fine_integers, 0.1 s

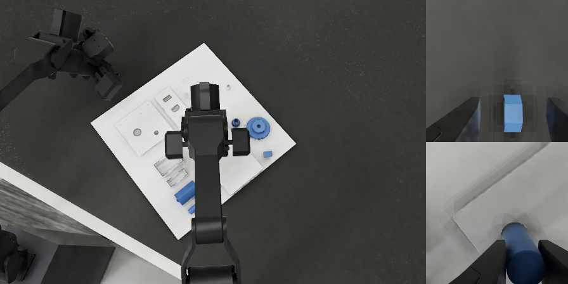R 405 -82 64, 16 7 -99, 39 -92 0, 12. L 522 235 48, 42 -25 -87, -51 -86 0, 31. Camera 185 -180 897, 27 11 -96, 34 -94 -1
40465,-8179,6428,-30366,-6119,-2580,1237,52190,23499,4819,28097,-7768,7426,3084

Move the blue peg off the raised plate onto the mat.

40429,-8192,6901,-30362,-6121,-2598,700,52198,23502,5126,28083,-7752,7392,2931
